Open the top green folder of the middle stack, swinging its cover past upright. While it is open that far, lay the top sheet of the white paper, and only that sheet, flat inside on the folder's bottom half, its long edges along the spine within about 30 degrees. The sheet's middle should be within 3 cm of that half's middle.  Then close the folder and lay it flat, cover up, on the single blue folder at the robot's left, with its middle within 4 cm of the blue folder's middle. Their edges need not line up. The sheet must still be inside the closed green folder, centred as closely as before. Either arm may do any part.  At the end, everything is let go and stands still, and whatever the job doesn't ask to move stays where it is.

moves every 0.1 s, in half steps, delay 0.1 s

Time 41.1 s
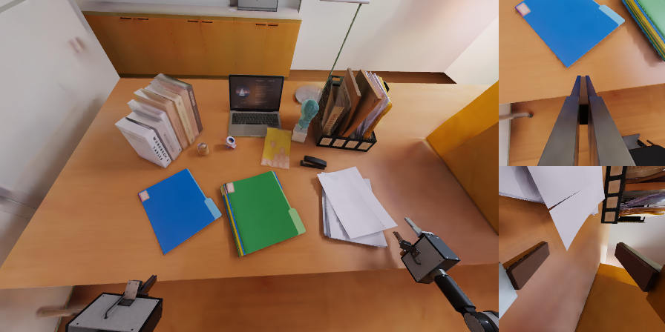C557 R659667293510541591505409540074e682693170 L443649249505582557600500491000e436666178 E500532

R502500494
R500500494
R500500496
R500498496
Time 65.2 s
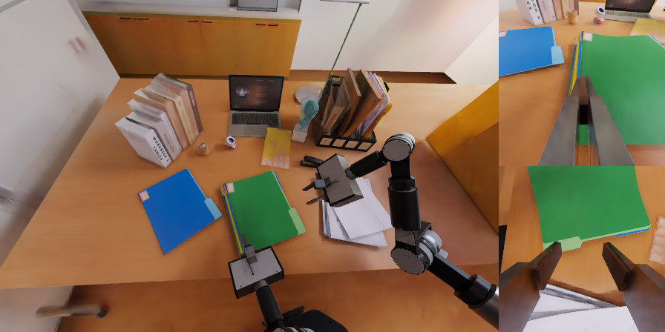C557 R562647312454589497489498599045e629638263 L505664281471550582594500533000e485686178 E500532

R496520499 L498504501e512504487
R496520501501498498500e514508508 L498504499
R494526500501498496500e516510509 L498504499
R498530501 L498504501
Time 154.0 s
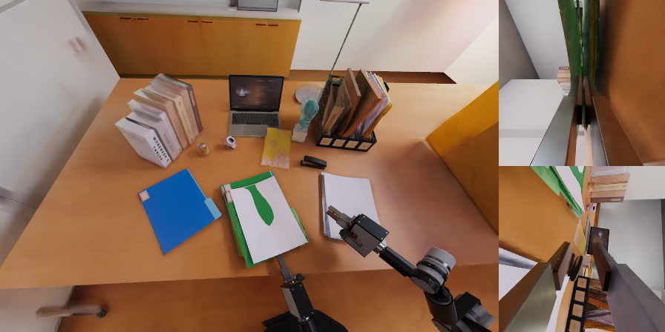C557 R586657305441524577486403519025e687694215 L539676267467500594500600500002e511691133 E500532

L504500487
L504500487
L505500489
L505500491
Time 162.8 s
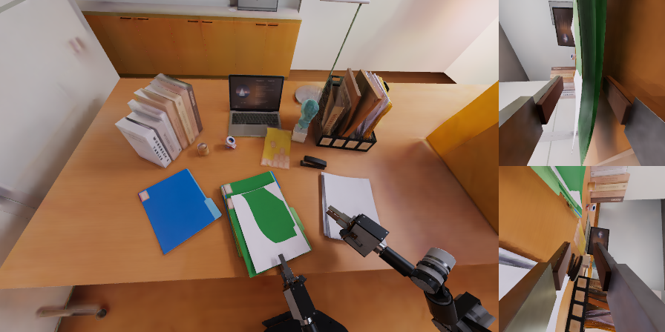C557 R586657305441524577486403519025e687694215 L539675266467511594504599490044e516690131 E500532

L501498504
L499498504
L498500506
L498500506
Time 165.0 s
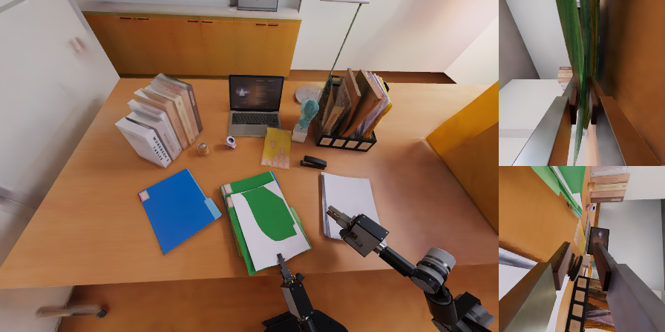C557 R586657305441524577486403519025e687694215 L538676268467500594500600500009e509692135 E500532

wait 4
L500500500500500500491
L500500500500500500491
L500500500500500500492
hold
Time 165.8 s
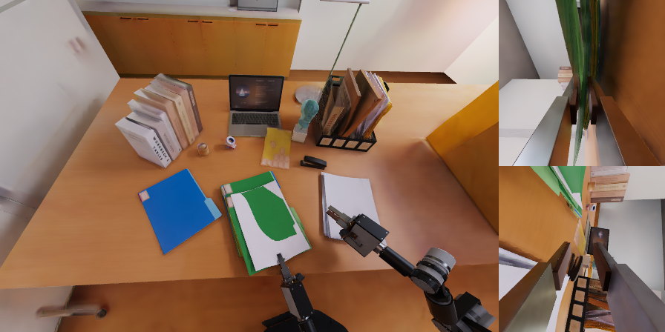C557 R586657305441524577486403519025e687694215 L538676268467500594500600500008e509692135 E500532

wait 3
L500492500
L500486500
L500484500
L500484500
L500482500
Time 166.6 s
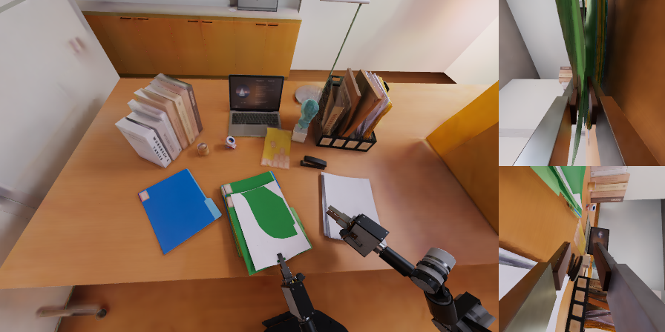C557 R586657305441524577486403519025e687694215 L538673268467500594500600500008e510692135 E500532

L500482500
L500478500
L500472500
L500474500
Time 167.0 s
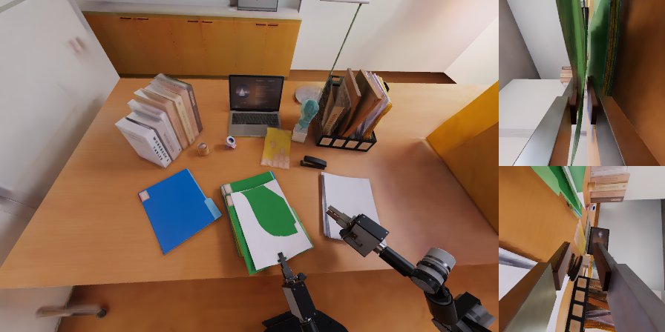C557 R586657305441524577486403519025e687694215 L538668268467500594500600500008e512691135 E500532

L500474500
L500472500
L500474500
L500486500
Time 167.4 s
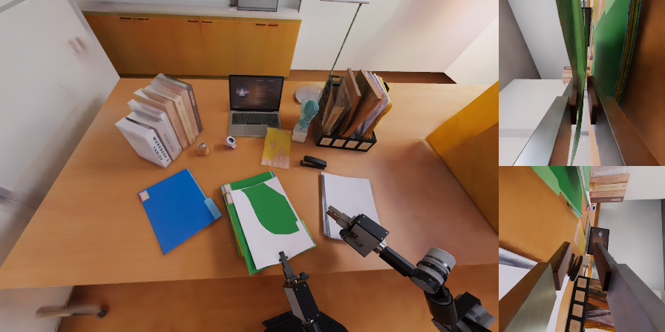C557 R586657305441524577486403519025e687694215 L538663268467500594500600500008e514690135 E500532

L500496500
hold
hold
L489498501
L478498504498498499492
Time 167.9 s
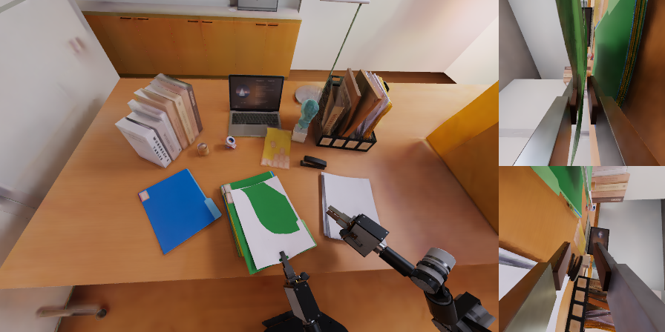C557 R586657305441524577486403519025e687694215 L537662268467500594500600500008e514690135 E500532

L471500506
L471498506
L473498507
L473498507500498500492
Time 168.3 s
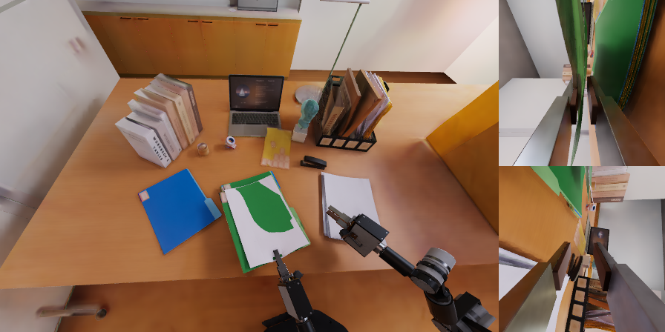C557 R586657305441524577486403519025e687694215 L532662270466501594501600499008e512691135 E500532

L480498504
L480500504e480506513
L474500505500498500492e475508514
L474496505
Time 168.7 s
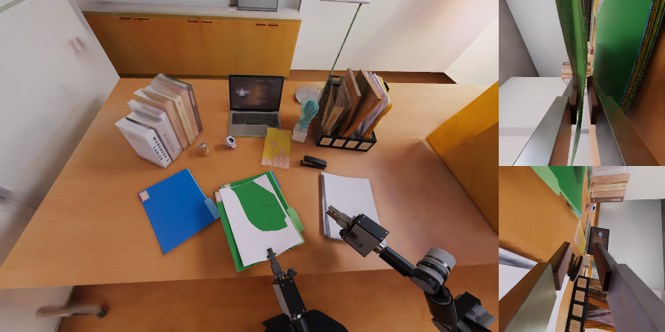C557 R586657305441524577486403519025e687694215 L527662271465501594501600499008e509692136 E500532

L474498505
L471498506498498499492
L471498506
L480498504e480504513
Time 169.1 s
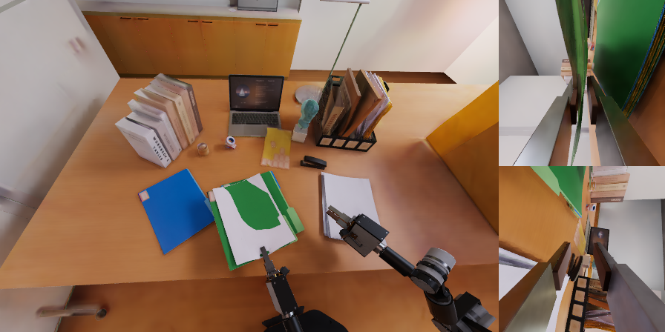C557 R586657305441524577486403519025e687694215 L521661272464502593501600499008e506693137 E500532

L480498504e477506516
L476496505500498500492
L471498506
L473498507
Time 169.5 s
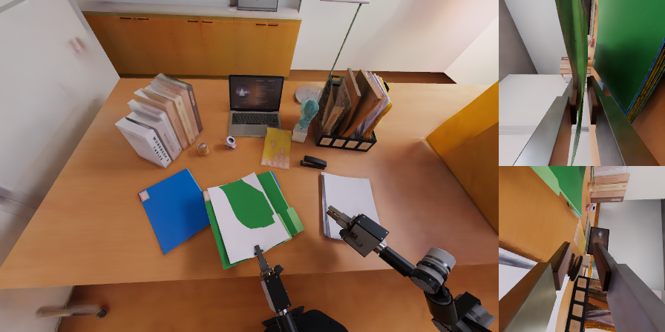C557 R586657305440524577486403519025e687694215 L516661273463502593501600498008e503694138 E500532

L473498507500498500492
L471498506e475504514
L478500504e475504514
L480498504499498502492
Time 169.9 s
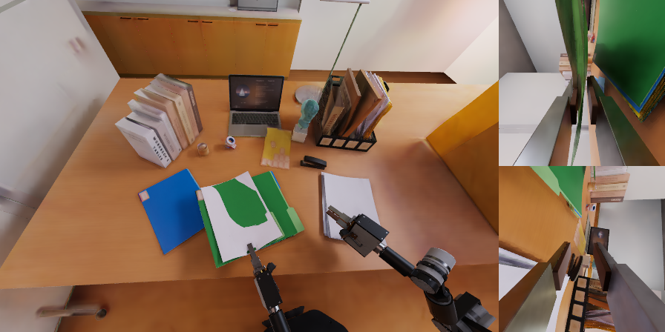C557 R586657305440524577486403519025e687694215 L510661274462502592501600498008e499694140 E500532

L476498505
L474498505
L472498504498498499492
L471498506e475502515
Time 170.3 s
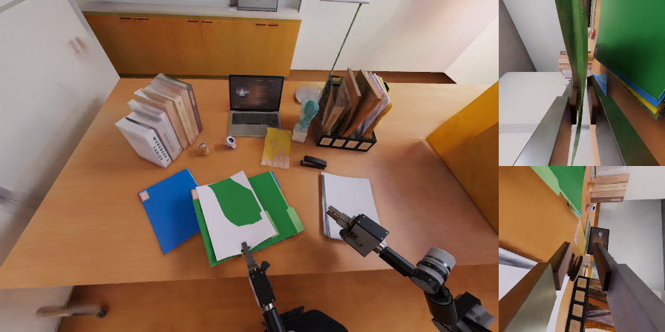C557 R586657305440524577486403519025e687694215 L505661275461503592501600497008e495695141 E500532

L473498507e468504518
L482496505
L480498504500498500492
L474498505
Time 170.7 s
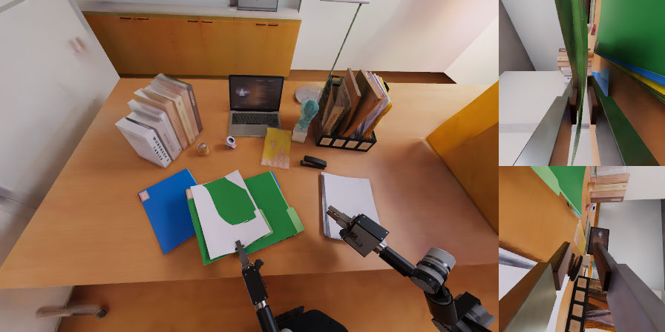C557 R586657305440524577486403519025e687694215 L500661276460503592502600497008e491695143 E500532

L471498506
L471498506500498500492
L471498506e475500515
L473498507e470500516
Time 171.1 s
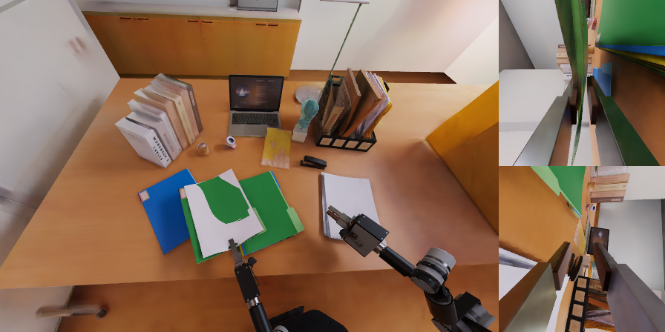C557 R586657305440524577486403519025e687694215 L495660277459504591502600497008e489696143 E500532

L482496505500498500492
L480498504
L474498505
L472498504500498500492
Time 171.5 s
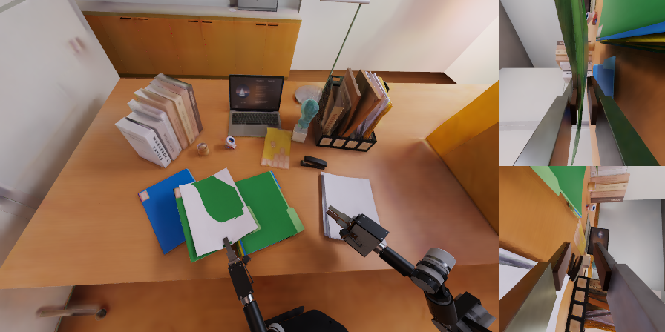C557 R586657305440524577486403519025e687694215 L489660278458504591502600497008e484696145 E500532

L473498507
L473498507e473498515
L471498506498498499492e471498514
L480496504
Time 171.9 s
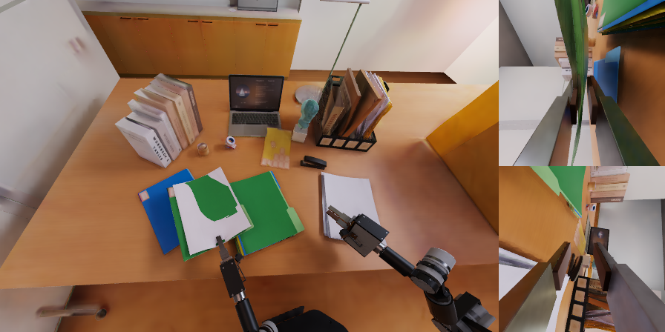C557 R586657305440524577486403519025e687694215 L483660280457505590502600496008e480696146 E500532

L480496504
L474498505
L472498504500498500492
L471498506
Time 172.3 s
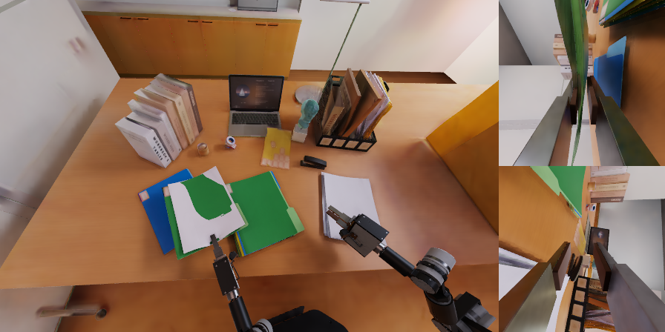C557 R586657305440524577486403519025e687694215 L478660281456505590503600496008e477696148 E500532

L473498507500498500492
L473498507
L480498504e478496510
L478498504498498499492e478496510
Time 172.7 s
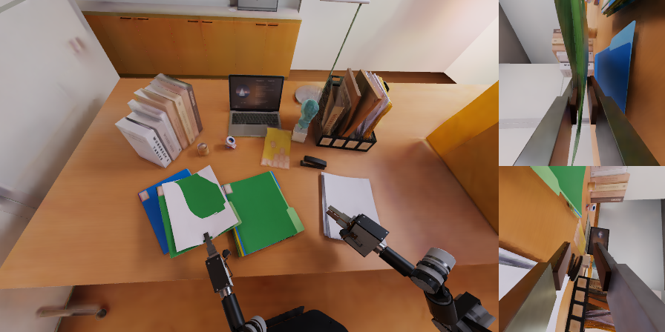C557 R586657305440524577486403519025e687694215 L473659282455505589503600496008e473695149 E500532

L474498505
L474496505500498500492
L473498507
L471498506
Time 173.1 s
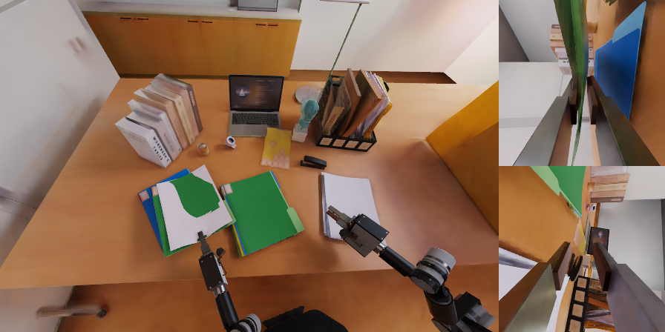C557 R586657305440524577486403519025e687694215 L467659283454506589503600495008e469695150 E500532

L471496506500498500492
L480498504
L480498504
L474500505498498501492
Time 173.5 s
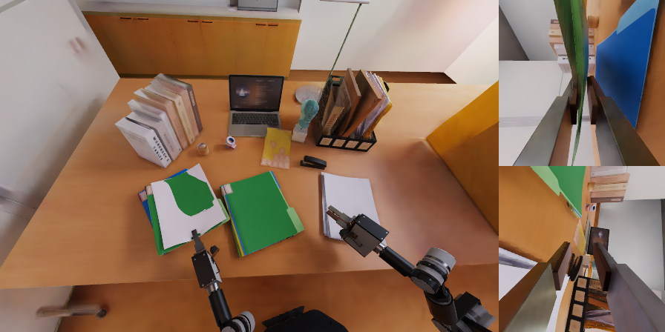C557 R586657305440524577486403519025e687694215 L462659284454506588503600495008e466694151 E500532

L471498506
L473498507500498500492
L474498505
L476500505e475494507
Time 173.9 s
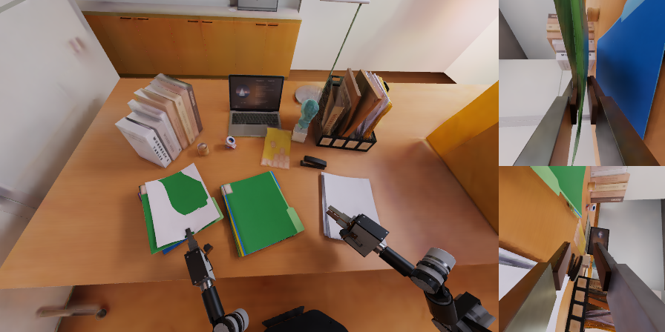C557 R586657305440524577486403519025e687694215 L457659285452507588503600494008e463694152 E500532

L478500504500498500492e476494510
L484504506496498499492
L488508507495498496492
L488508505
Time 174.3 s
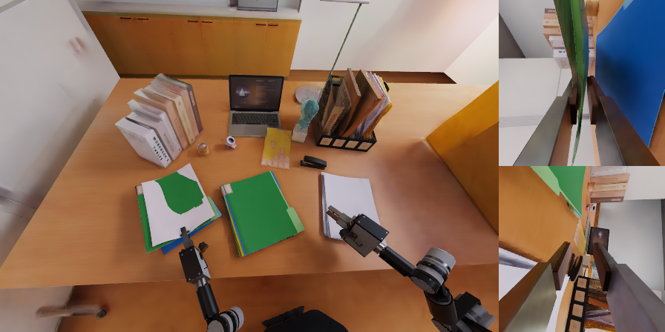C557 R586657305440524577486403519025e687694215 L453660286451509587505600492008e460693153 E500532

L490508505497500497492
L490508505495500496492
L491504503
L491504503496500499492
